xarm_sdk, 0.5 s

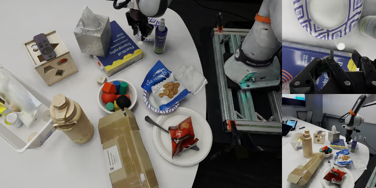R 435 -131 84, 0 1 -100, -76 65 0, 44. Camera 384 514 776, 3 -46 -89, -100 -7 1
arm.set_servo_cartesian([434.9, -131.3, 84.3, 179.9, 0.3, -130.2])
arm.set_gripper_position(422)

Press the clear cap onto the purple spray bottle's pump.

arm.set_servo_cartesian([433.7, -132.2, 41.5, 180.1, 0.3, -130.1])
arm.set_gripper_position(423)
